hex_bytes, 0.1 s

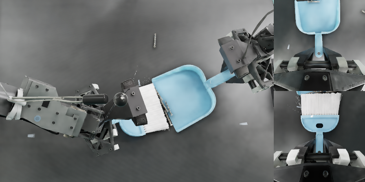R -73 696 104, 19 97 15, 33 8 -94, 24. L 230 702 222, -37 91 -17, -37 2 93, 24. Camera 743, 0 97 25, 100 0 0

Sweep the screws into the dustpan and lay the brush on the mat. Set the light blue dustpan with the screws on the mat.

88D7F28148047DD7F8FFF8088087FB800800800FFF
